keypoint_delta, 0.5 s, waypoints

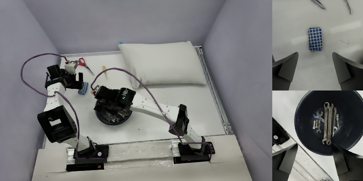R -136 781 296, -44 86 25, 54 3 84, 84. L -388 840 502, 12 73 67, 99 0 -17, 84. Camera 969, -1 88 47, 100 1 0

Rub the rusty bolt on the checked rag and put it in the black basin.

R499501501497499497503499504 L499502501505502496497502498
